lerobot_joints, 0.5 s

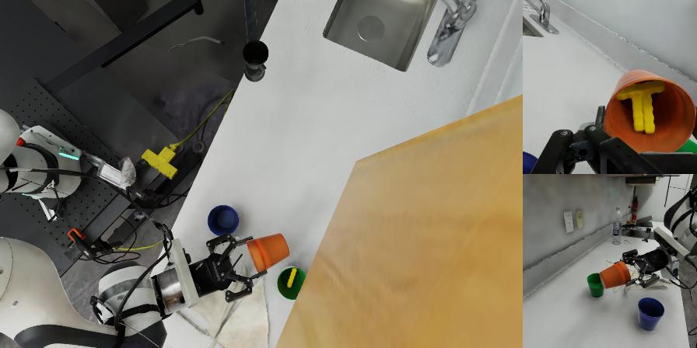R joints 4 13 2 -137 114 114 7, 560 246 153, 44 88 -17, 87 -37 34, 79. Camera 480 344 966, -5 5 -100, 74 68 0
{"j1.pos": 3.8, "j2.pos": 12.5, "j3.pos": 1.7, "j4.pos": -137.5, "j5.pos": 113.8, "j6.pos": 114.3, "j7.pos": 7.3, "grip.pos": 90}

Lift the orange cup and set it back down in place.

{"j1.pos": 4.8, "j2.pos": 11.1, "j3.pos": 2.0, "j4.pos": -136.5, "j5.pos": 110.2, "j6.pos": 119.6, "j7.pos": 4.6, "grip.pos": 44}
